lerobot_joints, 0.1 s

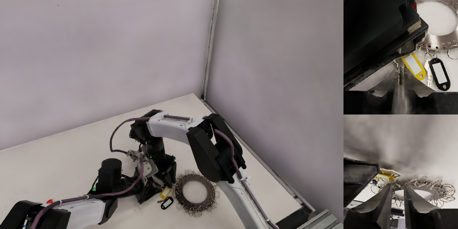R joints 20 135 110 -77 -2 -14, 347 -181 27, -21 -3 -98, 53 -84 -9, 19. L joints -40 135 78 33 47 17, 349 -140 23, -1 -94 -33, -100 0 2, 6. Camera -33 0 714, 67 -33 -66, -44 -90 0
{"right_j1.pos": 20.0, "right_j2.pos": 135.4, "right_j3.pos": 109.5, "right_j4.pos": -76.7, "right_j5.pos": -2.1, "right_j6.pos": -13.7, "right_grip.pos": 21, "left_j1.pos": -40.5, "left_j2.pos": 134.5, "left_j3.pos": 77.9, "left_j4.pos": 32.6, "left_j5.pos": 46.5, "left_j6.pos": 16.5, "left_grip.pos": 7}

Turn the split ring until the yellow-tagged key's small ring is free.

{"right_j1.pos": 17.3, "right_j2.pos": 136.9, "right_j3.pos": 111.4, "right_j4.pos": -80.1, "right_j5.pos": -9.6, "right_j6.pos": -25.4, "right_grip.pos": 22, "left_j1.pos": -40.4, "left_j2.pos": 134.9, "left_j3.pos": 78.6, "left_j4.pos": 32.4, "left_j5.pos": 47.0, "left_j6.pos": 16.6, "left_grip.pos": 0}
